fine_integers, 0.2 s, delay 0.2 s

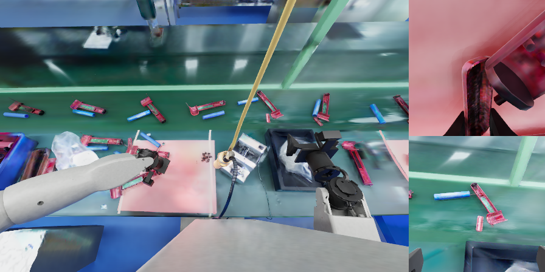R 399 -292 292, 95 -4 -30, 0 -99 11, 89. L 368 274 21, 17 -6 -98, 37 93 0, 18. Base. Head 0 62. Camera 160 59 748, 46 1 -89, 1 -100 0
39896,-29199,29159,24545,977,18040,8937,36764,27385,2079,5652,29101,-444,1840,0,0,0,1,10834

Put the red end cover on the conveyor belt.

39899,-29178,29156,24541,980,18050,8937,36180,25814,2553,5599,29069,-347,1387,0,0,0,1,10847
